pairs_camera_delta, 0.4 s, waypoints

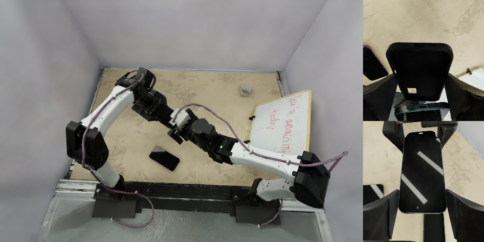R -15 12 790, -65 -45 61, 63 -77 10, 72. L -102 -43 874, 21 24 95, 57 -81 8, 75. Camera 910, -1 -49 -87

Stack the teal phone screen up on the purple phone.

R: position x=-1 y=+51 z=-19 rotation rx=-6.2 ry=-5.3 rz=-1.6 grip=-41 | L: position x=+0 y=+0 z=+0 rotation rx=-0.1 ry=+0.0 rz=+0.0 grip=-41
